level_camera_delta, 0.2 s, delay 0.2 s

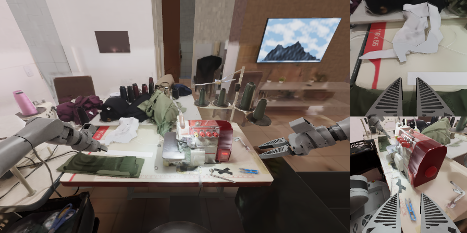R 412 482 492, -67 67 32, 44 0 90, 54. L -439 603 632, 4 82 57, 100 0 -7, 35. Base. Camera 645, 0 51 86, 100 1 0

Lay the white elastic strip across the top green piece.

R500500500500500500501 L501503504500500500501 B500500500
